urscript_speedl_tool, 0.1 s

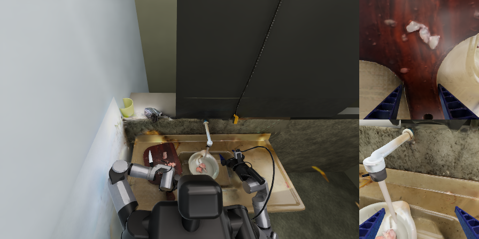R 366 909 526, -29 29 91, 95 -1 31, 103. L -49 1095 323, -2 99 10, 99 1 13, 56. Camera 1216, 2 73 68, 100 -3 0

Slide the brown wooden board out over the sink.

speedl(in_tool([0.000, 0.000, 0.000, 0.00, 0.00, 0.00]), a=5) # right
rq_move(0) # right
speedl(in_tool([-0.001, -0.023, 0.000, -0.08, 0.00, 0.24]), a=5) # left
rq_move(173) # left
